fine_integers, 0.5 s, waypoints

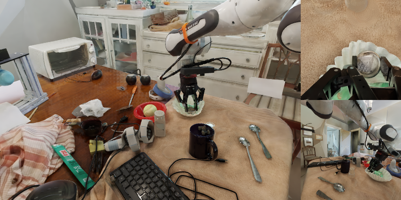R 597 -148 53, -34 38 -86, 72 69 2, 42. Camera 378 533 518, 46 -72 -51, -85 -53 -2
59736,-14823,5327,-10284,-24330,-3118,4175

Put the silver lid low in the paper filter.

60556,-14700,4482,-10274,-24591,-3487,5319
